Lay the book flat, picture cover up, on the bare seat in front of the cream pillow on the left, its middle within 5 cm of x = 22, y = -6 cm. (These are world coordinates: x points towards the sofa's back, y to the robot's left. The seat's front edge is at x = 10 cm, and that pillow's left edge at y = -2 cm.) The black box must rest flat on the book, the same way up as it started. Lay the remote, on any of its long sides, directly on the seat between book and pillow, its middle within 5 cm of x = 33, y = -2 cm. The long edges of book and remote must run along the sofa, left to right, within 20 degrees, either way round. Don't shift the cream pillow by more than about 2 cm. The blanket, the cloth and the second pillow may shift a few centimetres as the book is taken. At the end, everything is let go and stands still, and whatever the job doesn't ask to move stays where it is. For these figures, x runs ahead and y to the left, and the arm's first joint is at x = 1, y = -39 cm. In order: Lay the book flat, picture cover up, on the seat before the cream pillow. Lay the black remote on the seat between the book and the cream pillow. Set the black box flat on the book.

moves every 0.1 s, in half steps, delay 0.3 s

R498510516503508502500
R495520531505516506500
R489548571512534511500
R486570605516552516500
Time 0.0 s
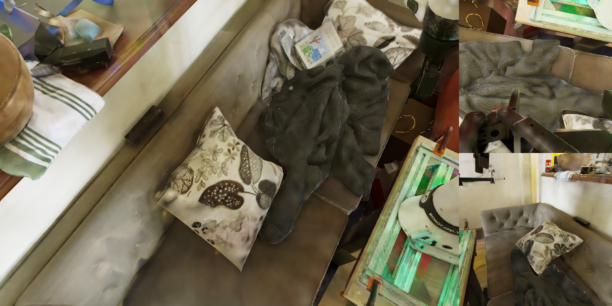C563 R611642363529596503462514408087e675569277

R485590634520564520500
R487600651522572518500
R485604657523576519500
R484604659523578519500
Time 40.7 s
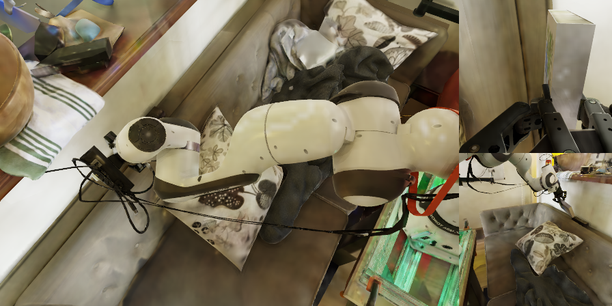C563 R417708349453584528437446555027e559621313

R457510498495500514490
R460508501495500514490
R462502502495500514490
R462494502495500514490
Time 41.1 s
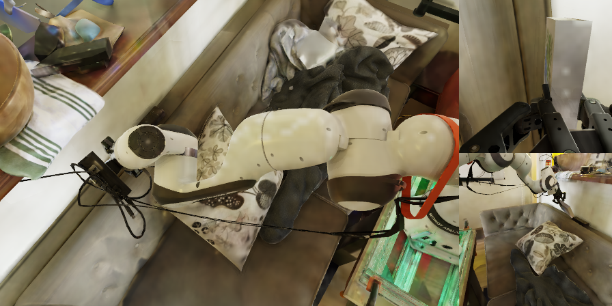C563 R415711347451583527438444555027e558626313

R463488500495500514490
R463484500495500514490
R464482501496500512490
R466482500496500512490
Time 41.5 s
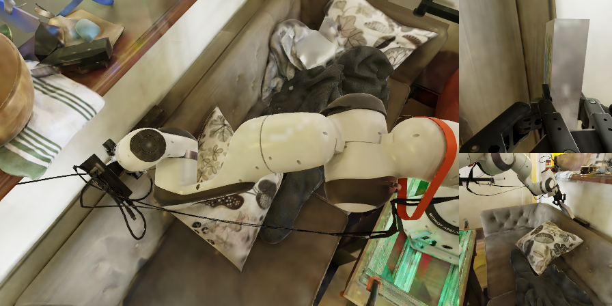C563 R414714348450582527438444555027e558629313

R466482500496498512490
R467480501496498512490
R468474499499496512490
R465464497499496512490
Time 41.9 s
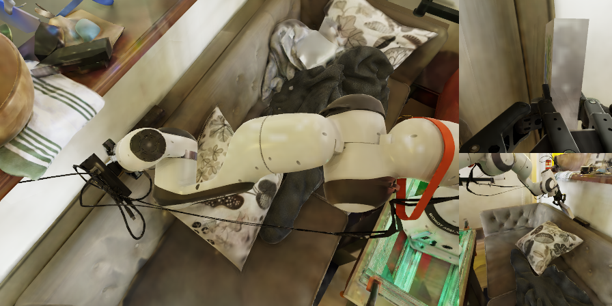C563 R414715348450582527439445557027e558630314

R464452491500494510490
R469450492501494508490
R475456494503494507490
R484470498502496504490
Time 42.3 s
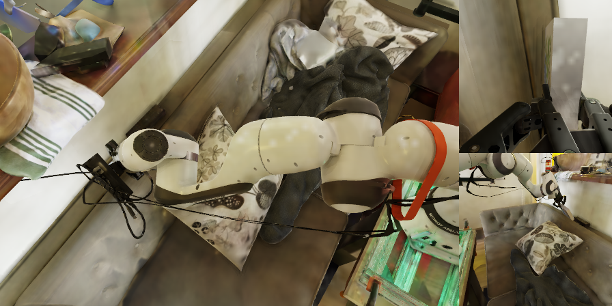C563 R413717348449582526441445558027e558633314

R494488501
R504506501
R506508499
R506508499
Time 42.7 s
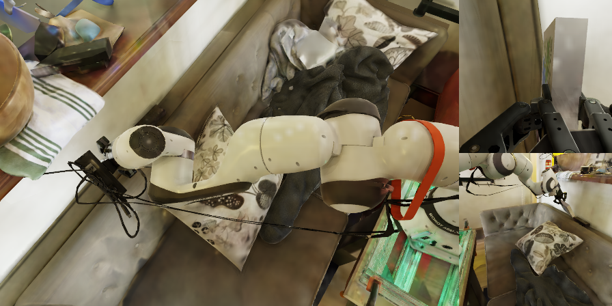C563 R409710348445580525441442555027e558634314

R506508499
R504506498
R502502497
hold
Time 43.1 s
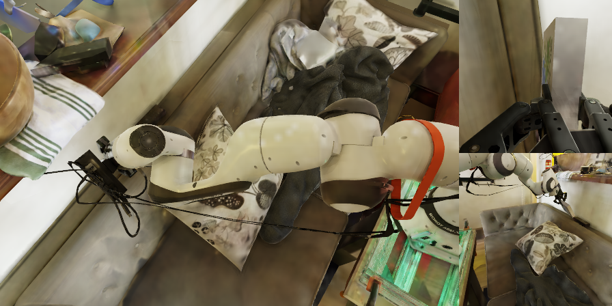C563 R410711348445580525441442556027e558634315

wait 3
R504496495
R505494494
R508488489502498501490
R510480483500496503490
R510476480498490506490
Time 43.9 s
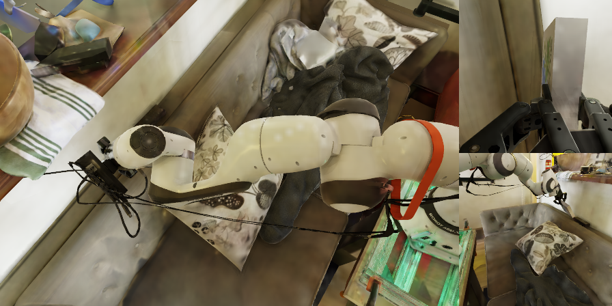C563 R410712348446580525441442556027e558634314

R510474480495484506490
R508476481494478505490
R508480486491474506490
R505486494491474506490
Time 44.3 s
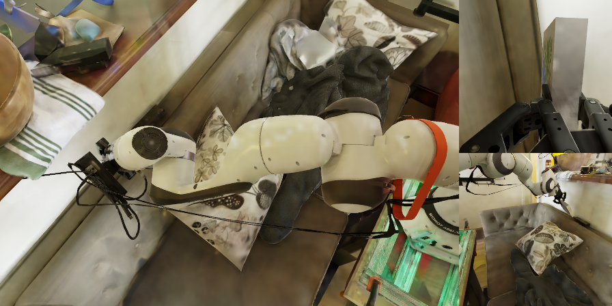C563 R408710345442578523442440555027e558632315

R502494497493476507490
R500504500496482505490
R498514499500488503490
R496516495502492501490
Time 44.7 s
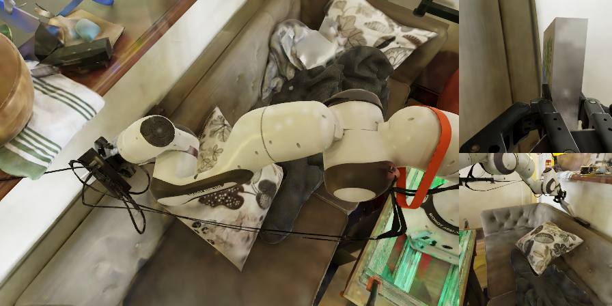C563 R408708344437577512438441552027e559630319

R496520492502494501490
R492520494500494503490
R491516499502494504490
R490516500502494504490
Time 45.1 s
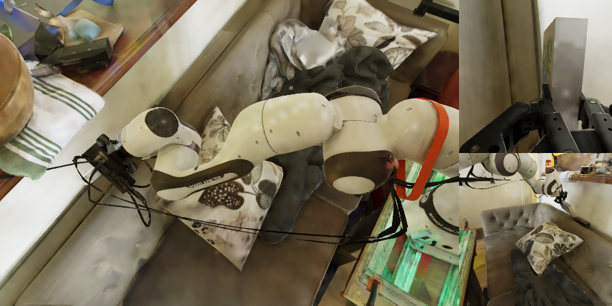C563 R408709345437577510437442551027e559631321

R492516501502494504490
R493514500502496504490
R491512499502496504490
R491508499502496504490
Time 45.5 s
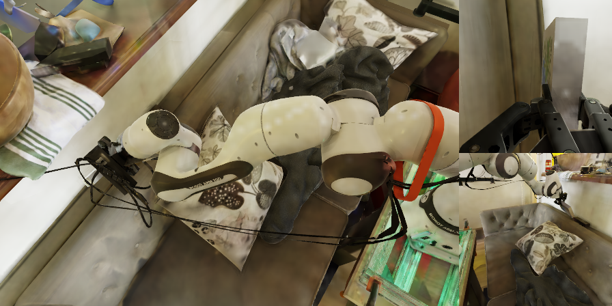C563 R408712346437577509437442551027e559633321

R491504499502496504490
R492502497502494504490
R492500497503494502490
R492500497503494502490
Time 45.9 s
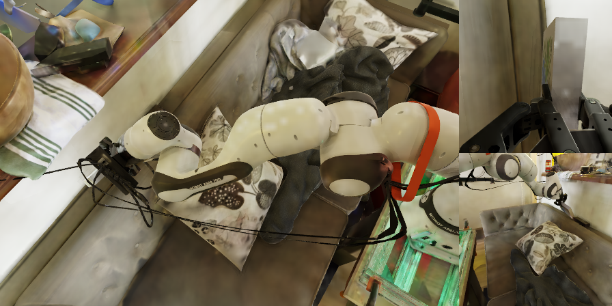C563 R408714346437577509437442552027e559635321

R494500495
R495502496
hold
hold
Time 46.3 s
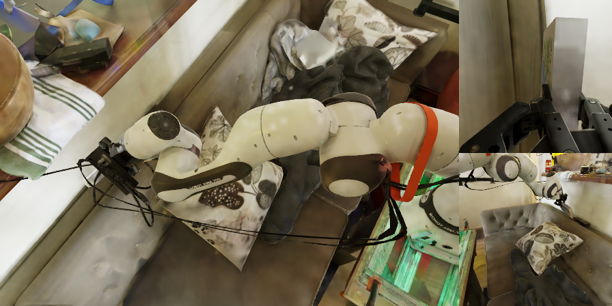C563 R408714346436577509436441550027e559636321

hold
hold
hold
hold
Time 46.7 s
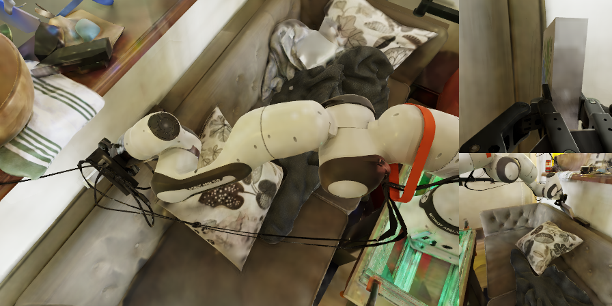C563 R407714346436576509436441549027e559637321

hold
R503498502
R504498505
R509498511
R512498518
R517498524500502500490
R523500526
R528502523498504499490
R533500519498504496490
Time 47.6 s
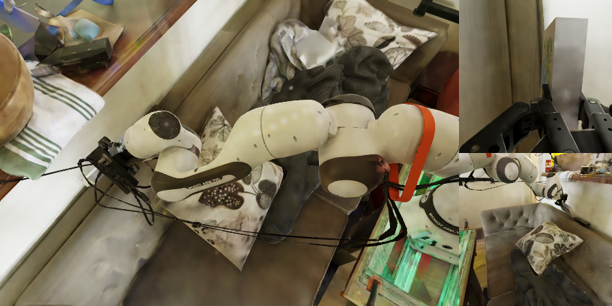C563 R407713348435576509437440549027e559637322

R538496520498504496490
R543496526499506494490
R548496532499504494490
R553498536500504493490
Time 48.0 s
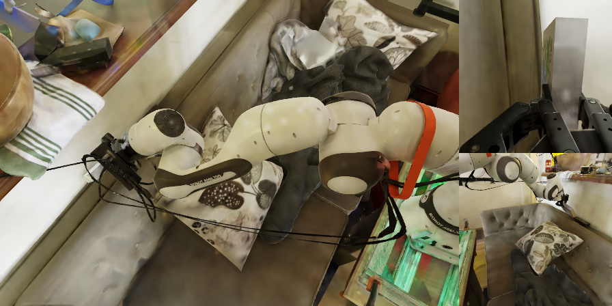C563 R408714350434574510439439550027e560635323

R558498537500502493490
R560498536499502492490
R561496534497502493490
R559496530497500493490
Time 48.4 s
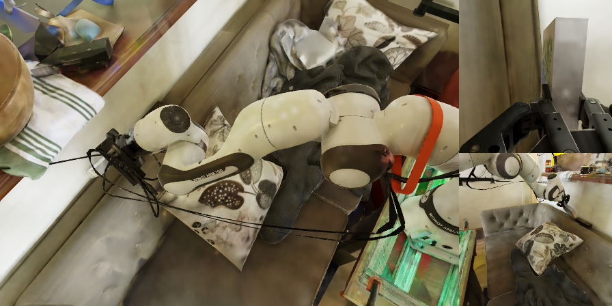C563 R412714355434574511440438551027e560631326

R560496526497500493490
R561496524497500493490
R560496523499500494490
R561496522499500494490
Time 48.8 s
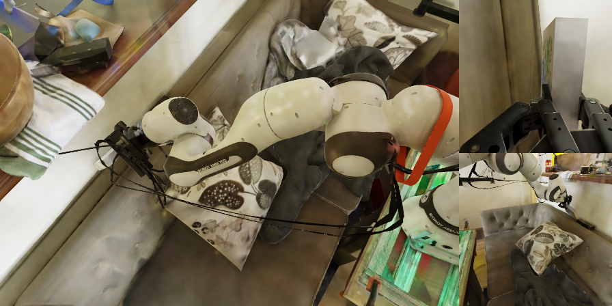C563 R416714361434574512440439552027e562627329

R561496522499500494490
R561494522497498493490
R561494522497498493490
R562494520497498493490
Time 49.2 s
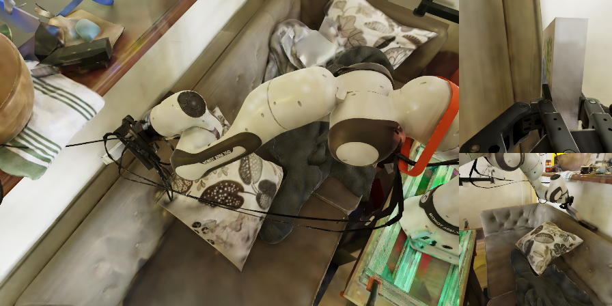C563 R421714366434574512441438552027e563623332

R552494510499498494490
R550494502499496494490
R547494497499496494490
R545492496499496494490
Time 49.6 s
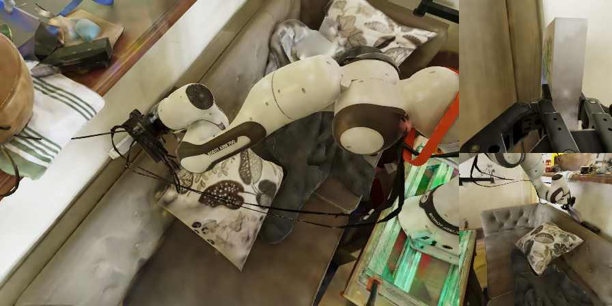C563 R426714371434574512440439552027e565620336

R547494497499494494490
R547494497499494494490
R546494498499494494490
R544494497499494494490
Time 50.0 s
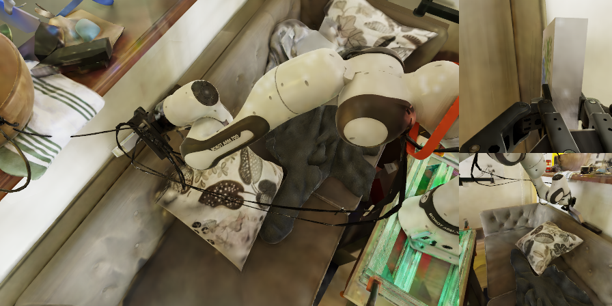C563 R428714372434575511439439551027e567618338

R542494496499496494490
R537494492501496496490
R534494487501496496490
R531494485501496496490
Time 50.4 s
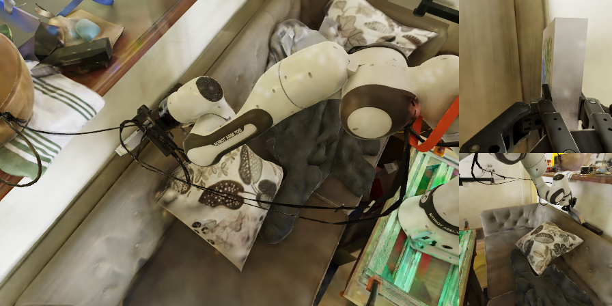C563 R430714374434575509439439551027e568616340

R528494485499496494490
R528494485500496493490
R527494487500498493490
R525498486500498493490
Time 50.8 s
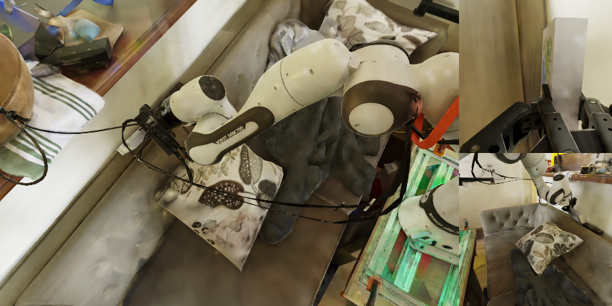C563 R431714374434574509439439550027e569615341

R525506486499498494490
R521514488499500494490
R516518492
R508514496
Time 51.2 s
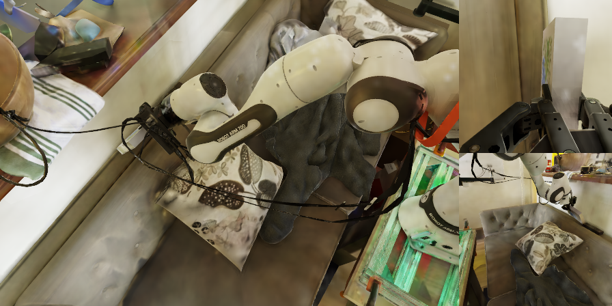C563 R433711374434575509438439549027e570613341

R500506500
R496500505
R494498505
R494498505
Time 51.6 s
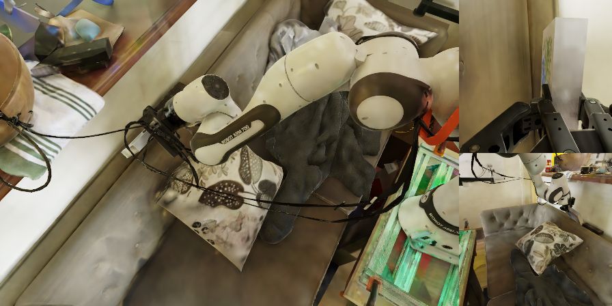C563 R435714372436576508436441549027e571611341

R495498504
R493498503
R493500500
R493500500
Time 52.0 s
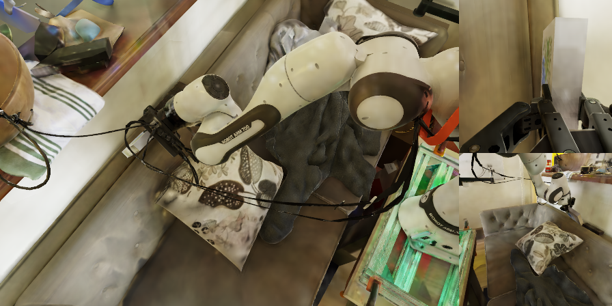C563 R435714372436576509436441550027e571611341

R493498500
R494500501
R494500501
hold
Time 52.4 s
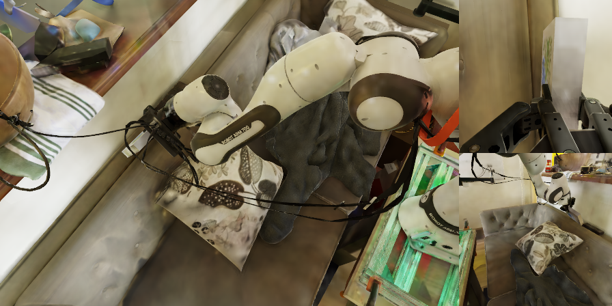C563 R435713372436576509436441549027e570611341

R497504500
R498504499
R498504499
R500500497
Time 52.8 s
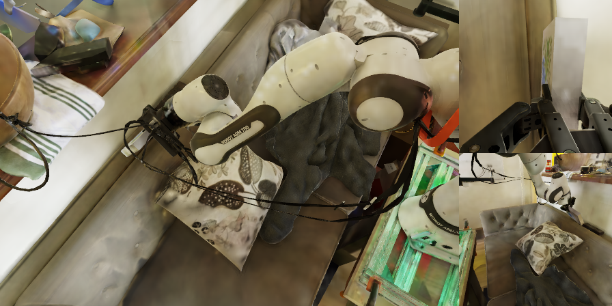C563 R435713372436576509436440549027e570611341

R498496496
R497484493
R497470490
R498458496
R502446501501500498490
R511450523502500494490
R522460538501500491490
R533478561502500484490
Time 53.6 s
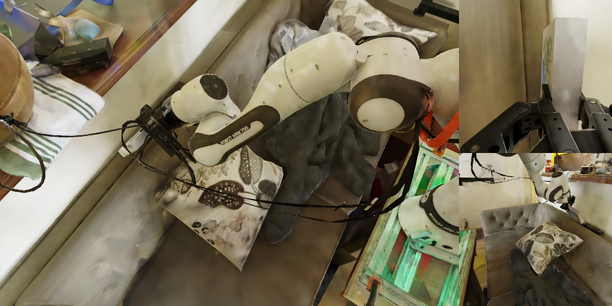C563 R433709372434575509438439549027e571610340

R541490576501500481490
R546498587501498478490
R545502592501496478490
R543502590502494480490
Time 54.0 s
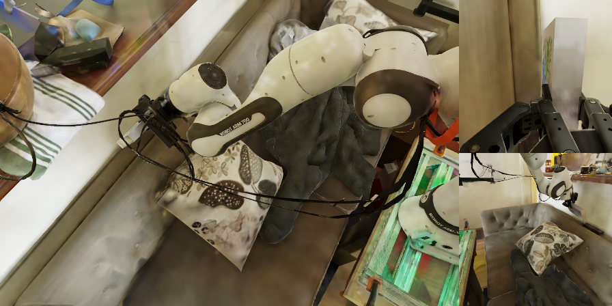C563 R435705379437577512436440549027e572608341

R540502588502494480490
R535506585501494481490
R530508581501494481490
R523512574499494484490
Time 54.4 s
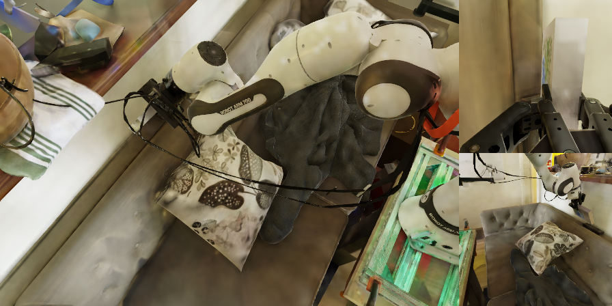C563 R441705394444582514432446549027e574608345

R520514568499492487490
R513516557497492490490
R511518550497492493490
R505520538496494495490
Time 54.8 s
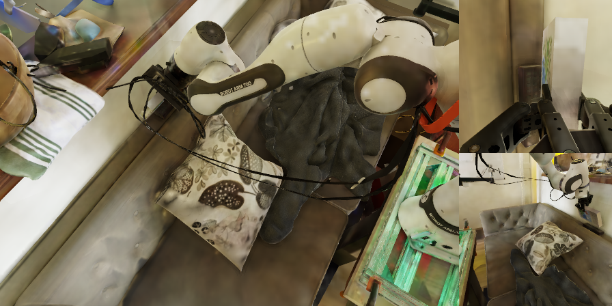C563 R446705406451586515428450549027e575610348

R499520529495494496490
R496518516495492496490
R494516508495492496490
R496512502495492496490
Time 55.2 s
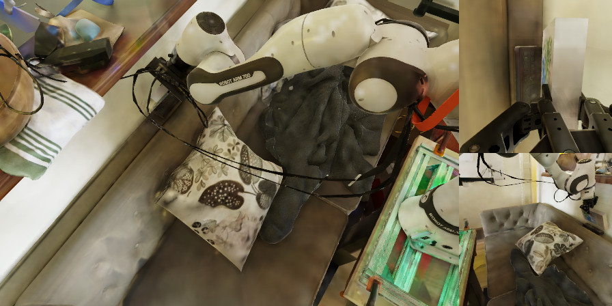C563 R447707413453587515427452549027e575614350

R497508498494494498490
R498506496496494499490
R500504493496494499490
R500504493494492498490
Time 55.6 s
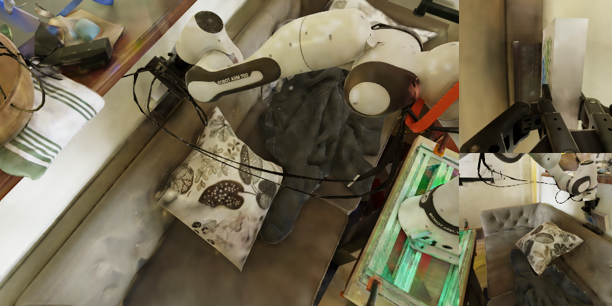C563 R446708415453587515427452549027e575617351

R500504493494492498490
R500502493496494499490
hold
hold
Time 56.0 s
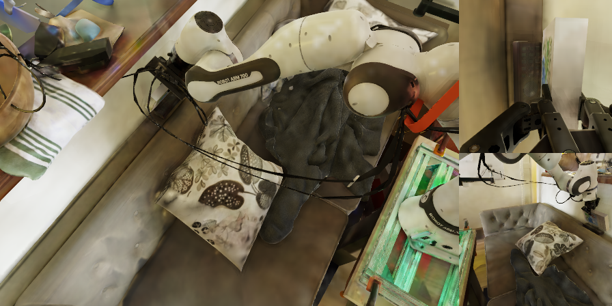C563 R446709415453587514426453548027e575617351

hold
hold
hold
hold
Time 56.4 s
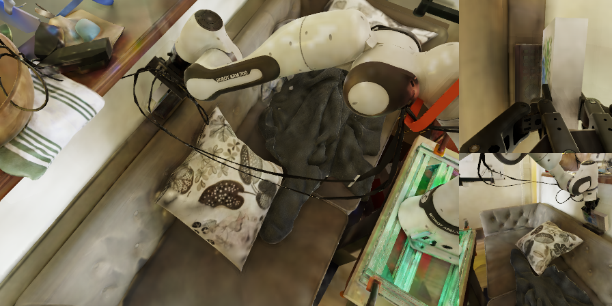C563 R446709414453587512425453547027e575618352

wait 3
R503502500502500504490
R505504496504500508490
R511508495511500515490
R517510490515502523490
R525512486518502526490
R530506482519500528490
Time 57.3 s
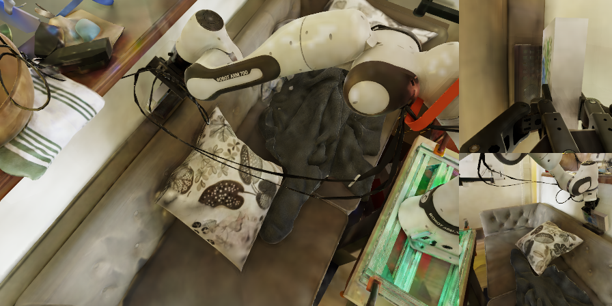C563 R446709415450586514427450546027e575617352

R531498481519500528490
R532498483519500528490
R531500485520500527490
R528502485518500526490
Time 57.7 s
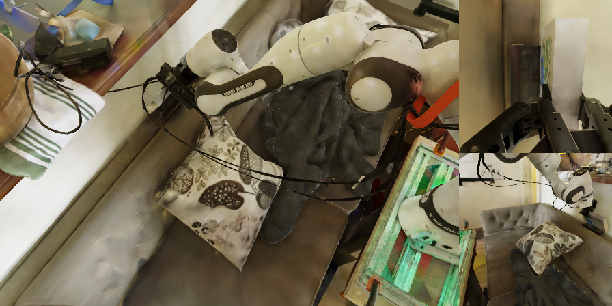C563 R447713414440577521434438542027e576616353

R521504485515498523490
R515508486515498521490
R510506490511498515490
R504504491507498510490
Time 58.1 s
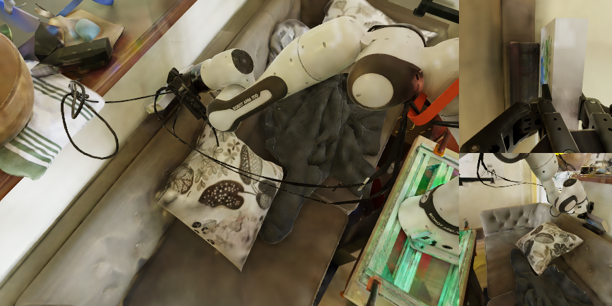C563 R450714413431567527443427537027e577617354

R501504491505496506490
R501506491504496505490
R501510491502496504490
R500514490
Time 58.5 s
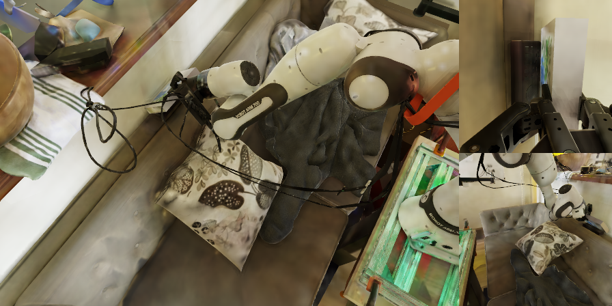C563 R450716413428563530447423535027e577619355

R503516490
R504520488
R509520484
R514518481
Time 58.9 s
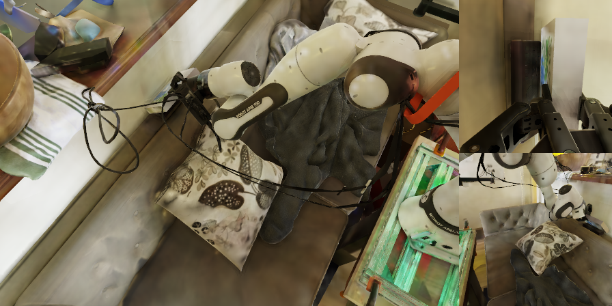C563 R450716413428563530447423535027e577620355

R519518477500498500490
R523518475
R527518473
R528518471
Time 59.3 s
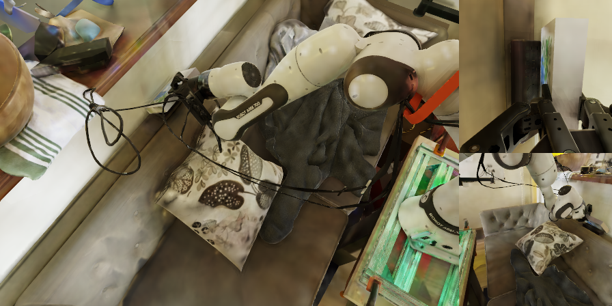C563 R451716413427562530448422534027e577620356

R527518473
R526516474
R525516476
R525516476
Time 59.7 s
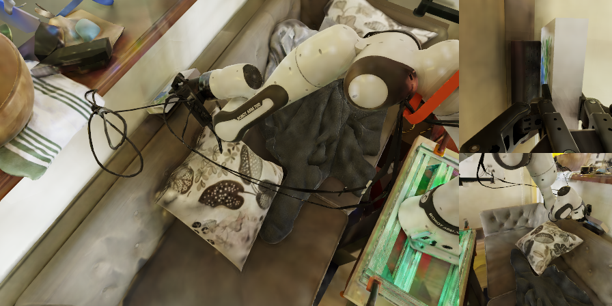C563 R451716413427561530448421534027e577620356

R525516476
R525516476498496496490
R522516479496498495490
R517514483496498495490
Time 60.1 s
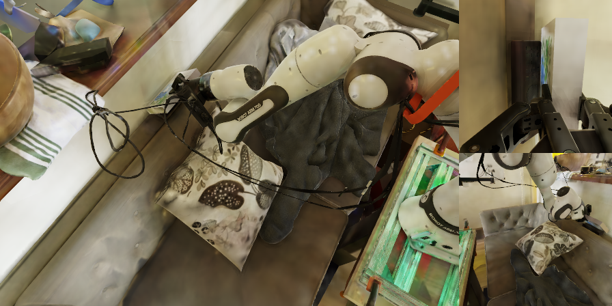C563 R451717412427561531449421534027e578620356

R512514487496500495490
R507512490
R504512491
R503510492
